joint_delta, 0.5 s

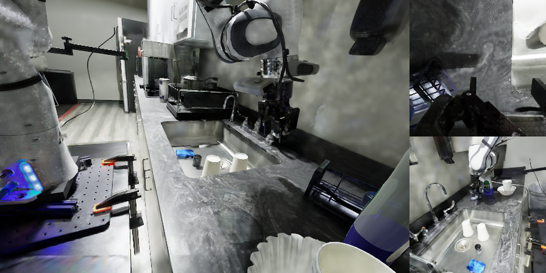R joints -4 15 -11 -123 0 152 -6, 606 -155 131, 21 -9 -97, 16 99 -6, 67. Camera 205 -476 299, 42 82 -39, 90 -41 11

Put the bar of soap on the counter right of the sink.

R502527445553484520642499
